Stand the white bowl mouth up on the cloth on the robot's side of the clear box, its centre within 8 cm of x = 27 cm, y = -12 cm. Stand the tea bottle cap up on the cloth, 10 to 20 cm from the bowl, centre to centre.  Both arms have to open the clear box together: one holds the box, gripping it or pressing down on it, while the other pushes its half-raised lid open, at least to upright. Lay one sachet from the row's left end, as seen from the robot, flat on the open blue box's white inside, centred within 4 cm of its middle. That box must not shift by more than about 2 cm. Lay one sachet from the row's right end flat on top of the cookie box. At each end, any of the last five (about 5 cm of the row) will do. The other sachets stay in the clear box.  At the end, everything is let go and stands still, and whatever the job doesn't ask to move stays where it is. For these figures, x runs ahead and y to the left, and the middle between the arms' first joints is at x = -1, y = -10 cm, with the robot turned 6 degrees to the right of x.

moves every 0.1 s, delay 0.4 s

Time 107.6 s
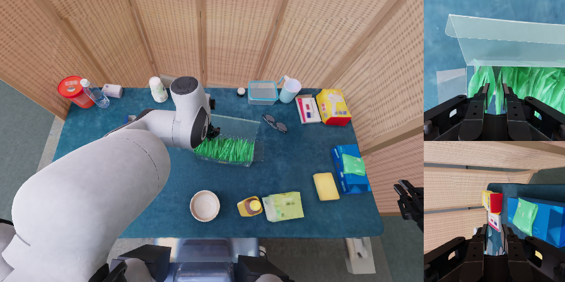C568 R656658274498544590501590456020e576547195 L495680322514599499598486486018e455555228

L498491496
L499495498
hold
L500502502
L500503503
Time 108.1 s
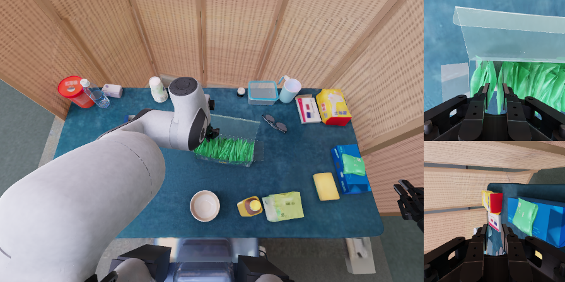C568 R656658274498544590501590456020e576547195 L494678321514599500598487486018e453553227

L501503503
L501502503
L501502503
L501502503
L501502503
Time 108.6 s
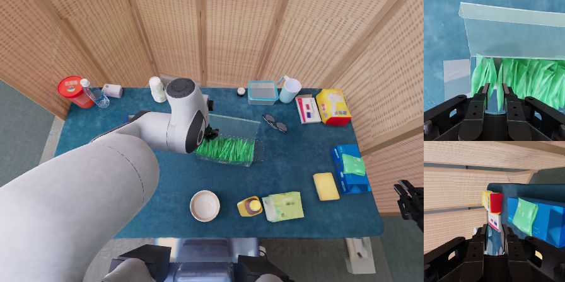C568 R656658274498544590501590456020e576547195 L494676320514599501598486487018e451552225

L501502503
L501502503
L501501503
L501501503
L501500503
L501500502
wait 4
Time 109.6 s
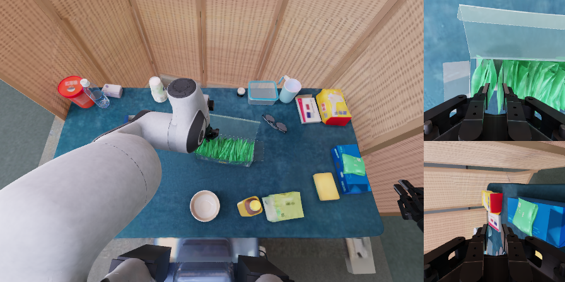C568 R656658274498544590501590456020e576547195 L494677320514599501598487486018e452552226

L502500501
L504502502
L508504506499501499500
L512506508499502499500
L512508507
L512508505
L510508502
L507507500499502498500
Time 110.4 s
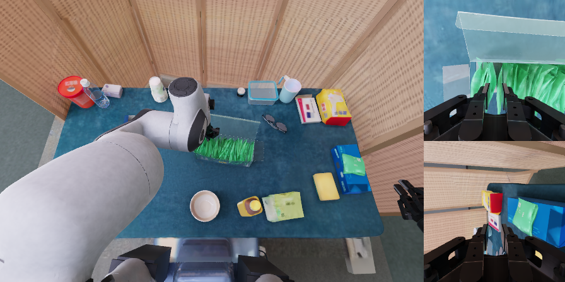C568 R656658274498544590501590456020e576547195 L495677322513599502598487486018e453553226

L506506499499502498500
L505506499499502498500
L505506499499502498500
L505506499500502498500
L504506499500503498500
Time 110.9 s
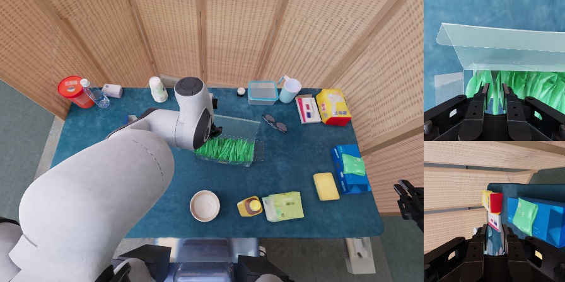C568 R656658274498544590501590456020e576547195 L497680324513599502598488486018e456555229

L503506499500503498500
L501505500500502498500
L500504500500502497500
L499505500500502497500
L499506500500502498500
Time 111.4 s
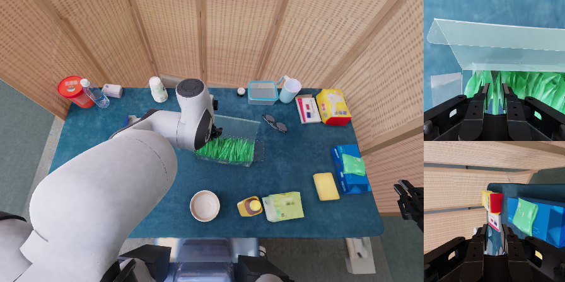C568 R656658274498544590501590456020e576547195 L497682324512599501598488486018e457556229

L499506499
L499507499
L499507499
L499507499
L499507499
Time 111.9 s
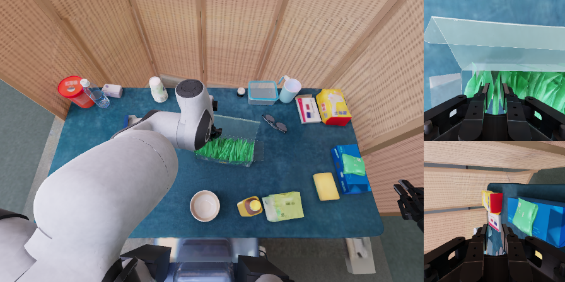C568 R656658274498544590501590456020e576547195 L497683323512599501598488486018e457556230

L499507499
L499506499
L499506499
L499506498
L500506498
L500506498
L500506498
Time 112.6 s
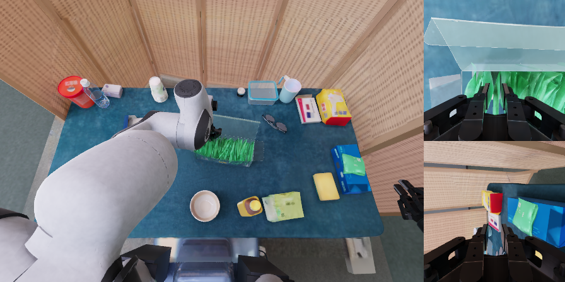C568 R656658274498544590501590456020e576547195 L497683324514599500598487485018e457556230

L500506498
L500506498
L500506498
L500506498501500500482
L500506498501500500482
L500506498500500500485
L499506497500500500493
L499506497500500500493
L499506497500500500493
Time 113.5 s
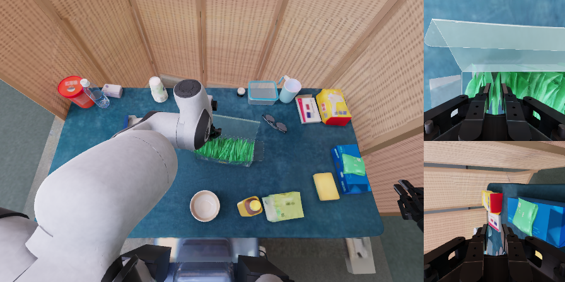C568 R656658274498544590501590456020e576547195 L497683324514599501598486484011e457556230

L499506497
L499506497
L499506497
L499506497
L499506497
L499506497
L499506497
L499505497
L499505497
L499505497
L499505497
L499505497
L499505497
L499505497
L499505497
L499505497
L499505497
L499505497
L499505497
L499504498
L499503498
L499500499
L499496500
L499492500498500500493
L498488500
L497483500
L496478499497500500493
L496473499497500501493
L495469497496500501493
L495465496497501501494
L495463495
L495462494
